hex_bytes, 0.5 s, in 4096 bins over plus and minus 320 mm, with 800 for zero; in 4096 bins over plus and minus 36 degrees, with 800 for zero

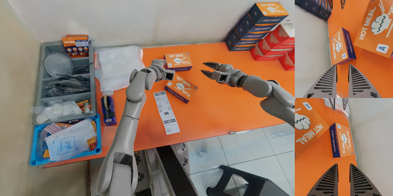R 401 648 481, -32 62 72, 6 -74 67, 35. L 157 663 490, 40 62 67, -8 76 -65, 36. Base. Camera 774, 8 92 38, 100 -9 0

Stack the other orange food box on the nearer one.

8F753B5D05DE5AFAACB2B8858AD79D60DAB2B15B3D800800800
